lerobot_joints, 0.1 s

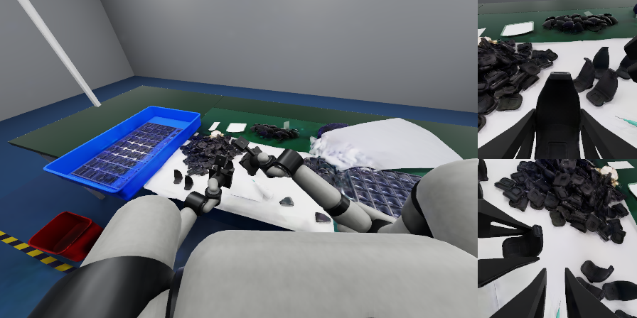R joints -9 28 -41 -134 1 61 -13, 487 54 159, 56 55 -63, 80 -56 22, 17. L joints 26 39 -10 -137 18 21 2, 495 114 103, 88 -36 -30, -38 -92 -2, 42. Torso joints 673. Base. Camera 64 62 595, 71 1 -70, 2 -100 0
{"right_j1.pos": -8.8, "right_j2.pos": 27.9, "right_j3.pos": -41.4, "right_j4.pos": -134.5, "right_j5.pos": 1.2, "right_j6.pos": 61.2, "right_j7.pos": -12.7, "right_grip.pos": 19, "left_j1.pos": 25.9, "left_j2.pos": 38.9, "left_j3.pos": -10.4, "left_j4.pos": -136.7, "left_j5.pos": 17.8, "left_j6.pos": 21.0, "left_j7.pos": 2.1, "left_grip.pos": 46, "t1.pos": 673.0, "forward.pos": 0.0, "left.pos": 0.0, "turn_left.pos": 0.0}

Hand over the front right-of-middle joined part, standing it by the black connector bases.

{"right_j1.pos": -5.5, "right_j2.pos": 27.2, "right_j3.pos": -40.3, "right_j4.pos": -135.9, "right_j5.pos": 1.2, "right_j6.pos": 63.9, "right_j7.pos": -8.3, "right_grip.pos": 25, "left_j1.pos": 28.9, "left_j2.pos": 39.1, "left_j3.pos": -6.5, "left_j4.pos": -138.0, "left_j5.pos": 20.0, "left_j6.pos": 21.3, "left_j7.pos": 4.7, "left_grip.pos": 0, "t1.pos": 673.0, "forward.pos": 0.0, "left.pos": 0.0, "turn_left.pos": 0.0}
